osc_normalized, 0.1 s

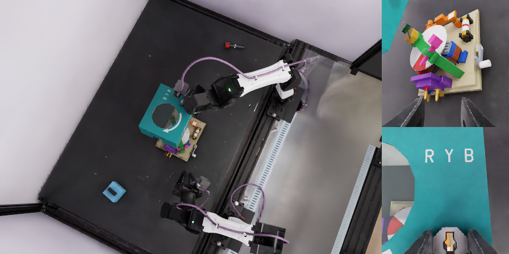R 357 -29 265, 61 4 -79, 1 -100 -3, 25. L 238 203 131, 41 -80 -43, -78 -7 -62, 27. Camera 192 275 1369, 9 -20 -98, -90 -43 0

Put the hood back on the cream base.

[-0.043, 0.015, -0.005, 0.000, 0.004, -0.003, 1.00, 0.000, 0.000, 0.000, 0.000, 0.000, 0.000, 0.39]
